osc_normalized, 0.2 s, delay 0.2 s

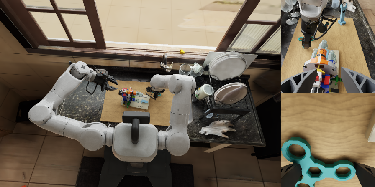R 482 -123 27, 25 0 -97, 0 100 0, 67. L 367 161 270, -1 -79 -61, -100 1 0, 43. Camera -178 -25 1209, 47 2 -88, 6 -100 1

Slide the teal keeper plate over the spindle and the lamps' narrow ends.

[-0.006, 0.005, 0.067, 0.078, 0.001, -0.074, 0.43, 0.000, 0.000, 0.000, 0.000, 0.000, 0.000, 0.03]
